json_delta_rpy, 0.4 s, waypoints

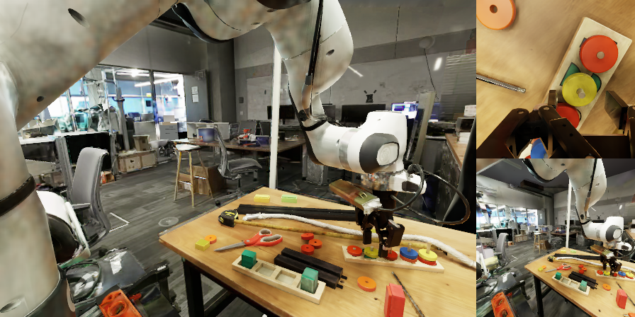R 678 -97 32, 1 0 -100, 50 86 0, 49. Camera 65 -299 395, 62 76 -21, 77 -64 -3

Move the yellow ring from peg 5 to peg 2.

{"arm": {"position": {"x": 9.1, "y": -16.4, "z": 58.5}, "rotation": {"roll": -0.3, "pitch": 0.1, "yaw": 0.0}, "grip": 0.60}}
